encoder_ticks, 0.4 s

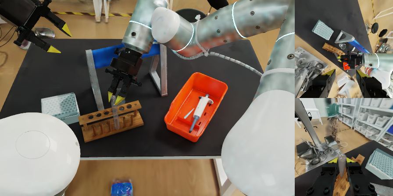R joints -128 34 -7 100 -16 24 -33, 590 113 184, -67 39 -64, 50 87 0, 19. L joints 115 109 4 125 33 23 -142, 605 234 426, 13 -56 -82, 71 -53 47, 48. Camera 58 23 856, 63 -3 -78, -3 -100 2
593,2436,1967,3191,1864,2317,1668,19,3355,3294,2090,3468,2427,2306,438,48

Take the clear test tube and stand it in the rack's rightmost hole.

595,2470,2003,3201,1855,2284,1700,0,3355,3294,2090,3468,2427,2306,438,49
